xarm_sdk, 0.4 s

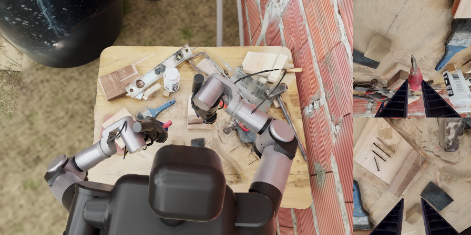R 391 -95 121, 2 -3 -100, -73 -69 1, 31. L 346 62 108, 33 -33 -88, 70 71 0, 24. Camera 15 -2 1302, 30 1 -95, 7 -100 1
right.set_servo_cartesian([391.3, -95.1, 121.4, 179.6, -1.7, -46.6])
right.set_gripper_position(254)
left.set_servo_cartesian([346.4, 62.4, 108.1, -180.0, 27.9, 135.5])
left.set_gripper_position(198)

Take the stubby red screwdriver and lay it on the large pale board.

right.set_servo_cartesian([354.5, -146.7, 120.8, 179.3, -5.2, -48.2])
right.set_gripper_position(174)
left.set_servo_cartesian([354.8, 122.6, 108.7, -179.7, 28.2, 136.1])
left.set_gripper_position(0)
